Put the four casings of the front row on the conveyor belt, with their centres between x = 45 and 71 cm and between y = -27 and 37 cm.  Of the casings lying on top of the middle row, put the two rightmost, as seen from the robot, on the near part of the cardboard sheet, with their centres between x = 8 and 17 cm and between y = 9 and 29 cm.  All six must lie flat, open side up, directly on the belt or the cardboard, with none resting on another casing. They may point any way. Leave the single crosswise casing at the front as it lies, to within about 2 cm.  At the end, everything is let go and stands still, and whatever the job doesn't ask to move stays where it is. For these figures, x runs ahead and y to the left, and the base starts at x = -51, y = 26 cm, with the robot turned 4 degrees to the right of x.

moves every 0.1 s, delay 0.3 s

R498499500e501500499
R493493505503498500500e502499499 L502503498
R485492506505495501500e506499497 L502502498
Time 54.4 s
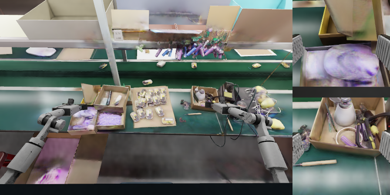C550 R606682391499566575600502500081e612630254 L390683387500567574600502499081e388630252 E500550

R479491504507494501500e509498494 L501501499
R473491502508493501500e512497492 L501502498
R468490499508491502500e515496491 L501502498
R465490495509491503500e518495489
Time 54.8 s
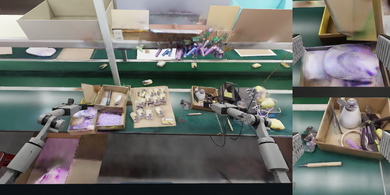C550 R602681391495563578600502505081e614630253 L390682387500567574600502499081e388630252 E500550

R465491489509492504500e520494487
R465494482508492505500e522492486
R469495477508493506500e524491485
R475498471507495506500e525489484
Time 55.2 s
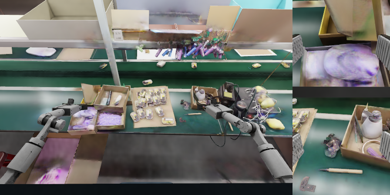C550 R588678389482553583598505518081e621628248 L390682387500567574600502499081e388630252 E500550

R482502466505497506500e525488484
R490505461504499506500e526486484
R499509458502502505500e526485484
R508512455500503503500e525483485
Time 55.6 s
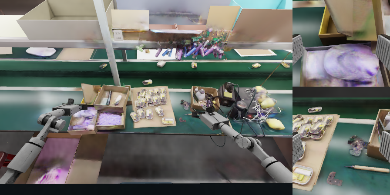C550 R575677377470542586595512527081e631624241 L391682387500567574600502499081e388630252 E500550

R518518452498506503500e525482485
R526519451497507500500e524482487
R532522449496508498500e523481488
R538522448495509497500e521481490
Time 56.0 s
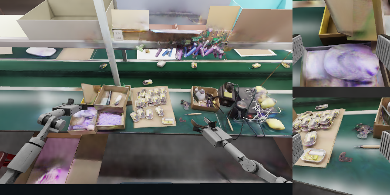C550 R576682357470539587595519524081e642617234 L391682387500567574600502499081e388630252 E500550

R541521448494509495500e520481491
R543519450494509494500e518482492
R542516452494508493500e515484493
R540513456494506492500e514485494
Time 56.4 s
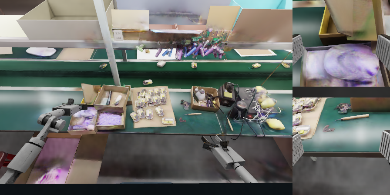C550 R591692334482546587598517511081e652609229 L391682387500567574600502499081e388630252 E500550

R536509463495505493500e512487496
R531506471496505494500e509490498
R522503480497504495500e505494499
R512500490499502497500e503497500
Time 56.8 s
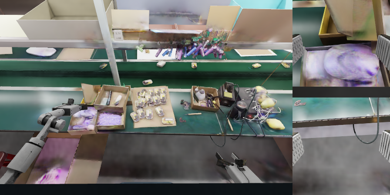C550 R608699313497555583600508499081e658602226 L391682387500567574600502499081e388630252 E500550

R505499500e501500501
R501498505
R500497506
R500497506
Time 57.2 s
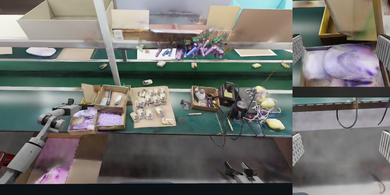C550 R616702304503559581600501495081e661599225 L391682387500567574600502499081e388630252 E500550

R500498506
R500498506
R500498503
R500499502
hold
B504503505
B508506511
B512509516
B514511518
B515511520
B515511520
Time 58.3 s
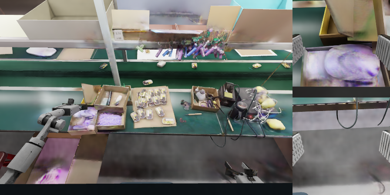C550 R615702306503559581600501495081e660599227 L389682387499567574600502500081e387630252 E500550

B515511520
B514511520
B514511519
B514511520
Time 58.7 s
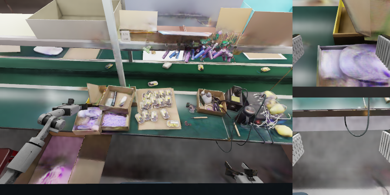C550 R616702305503559581600501495081e660599226 L389682388499567574600502499081e387630253 E500550

B515511520
B515511520
B515511520
B515511520
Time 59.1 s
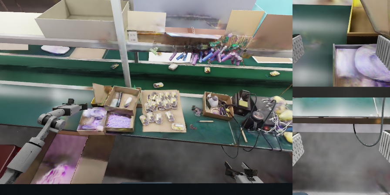C550 R618702301504559581600501494081e662599222 L392683386500567574600502498081e388630251 E500550

B515511520
B515511520
B515512520
B515512520
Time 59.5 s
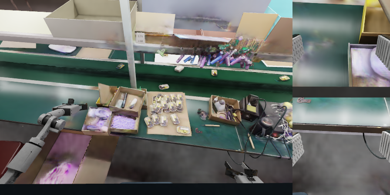C550 R614705306504559581600501494081e658602227 L389686391500567574600502498081e385633256 E500550

B515512520
B515511520
B515511520
B514511520
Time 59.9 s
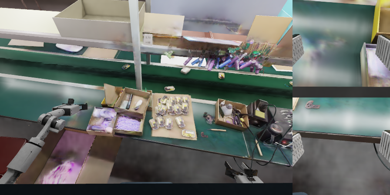C551 R616702300504559581600501494081e660599220 L391683384500567574600502499081e387631249 E500550

B514511520
B515511520
B515511520
B515511520
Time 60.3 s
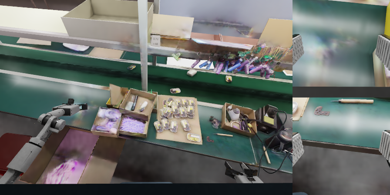C551 R618705303504559581600501495081e662603224 L392686386500567574600502499081e389634251 E500550

B515511520
B515511519
B515511520
B515511520
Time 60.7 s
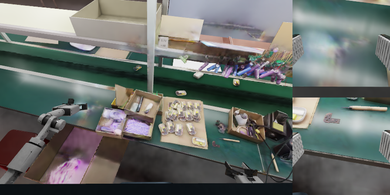C551 R610703299505559581600501493081e654600219 L386684386501567574600502498081e381631251 E500550

B515511520
B515511520
B515511520
B515511520
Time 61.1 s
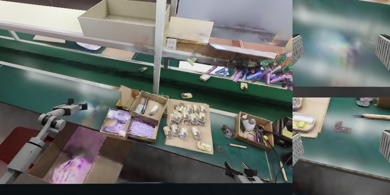C550 R615702310503559581600501496081e660599231 L388682391499567574600502500081e387630256 E500550

B515511520
B515511520
B515511520
B515511520
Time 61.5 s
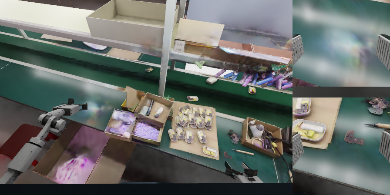C550 R613701305504559581600501494081e657598226 L388682391500567574600502498081e384629255 E500550

B515511520
B515511520
B515511519
B515511519
